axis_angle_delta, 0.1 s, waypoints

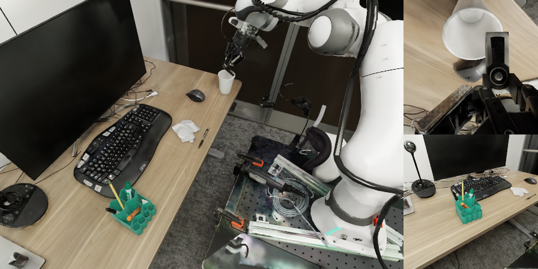R 588 -473 182, 30 32 -90, -71 70 1, 28. Camera 257 453 831, 29 -57 -77, -89 -45 0

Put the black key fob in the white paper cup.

position: 1.7 -1.6 1.2; rotation: 0.47 -0.64 -0.61 8.9; gripper: 0.0
